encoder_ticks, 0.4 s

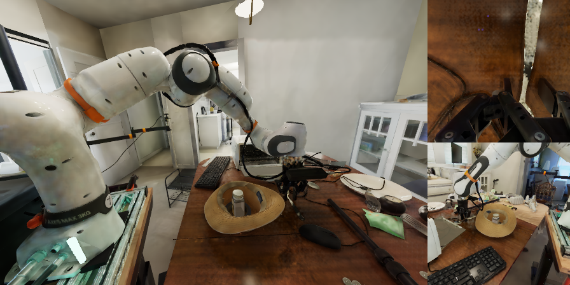R joints 17 63 -15 -77 18 139 -79, 716 55 16, 1 -2 -100, -96 28 -1, 40. Camera 268 -383 458, 23 93 -27, 96 -26 -8
2237,2763,1875,1169,2258,3627,1147,40

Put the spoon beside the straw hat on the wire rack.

2040,2702,2051,1081,2402,3689,901,40
